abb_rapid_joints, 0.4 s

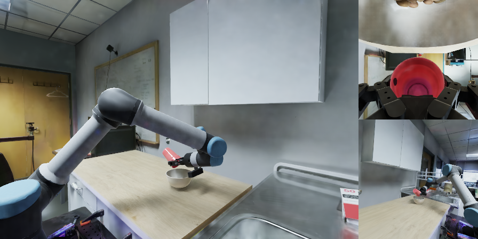R joints -213 -49 72 -51 -35 23, 653 -19 290, 2 97 -26, -100 2 0, 67. Camera -36 -699 579, 73 68 -5, 68 -73 0
MoveAbsJ [-212.6,-48.6,72.5,-51.2,-34.8,23.0], vmax, fine, tool0;
g_MoveTo 66.8;

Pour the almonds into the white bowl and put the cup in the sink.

MoveAbsJ [-213.1,-55.2,75.4,-64.0,-40.3,36.9], vmax, fine, tool0;
g_MoveTo 27.0;
